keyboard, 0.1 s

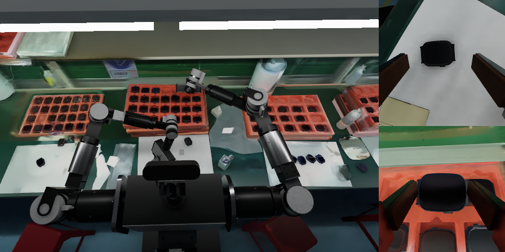R -4 1090 890, -4 74 68, 100 4 1, 52. L -171 1194 400, -32 92 -24, -57 1 82, 63. Camera 1271, 0 87 49, 100 -1 0

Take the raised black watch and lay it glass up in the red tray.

R> a3 f4 w1 x11 L> f4 s2
